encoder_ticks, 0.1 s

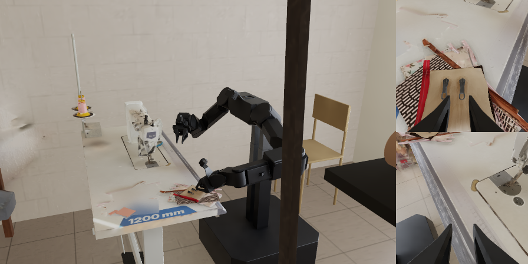R joints -28 39 28 -125 -62 8 67, 479 -96 81, 41 71 -58, 86 -50 0, 27. L joints 46 -73 -51 77 71 -58 -25, 546 373 49, 41 -71 -58, -86 -51 2, 24. Torso joints 160. Base. Camera 1056 1640 805, -35 -87 -34, -93 37 0
1731,2496,2362,623,1347,2137,2809,27,2566,1222,1472,2928,2851,1390,1764,24,160,0,0,2048

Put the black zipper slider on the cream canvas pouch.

1731,2496,2362,623,1347,2137,2809,27,2586,1191,1472,2928,2895,1354,1737,25,160,0,0,2048
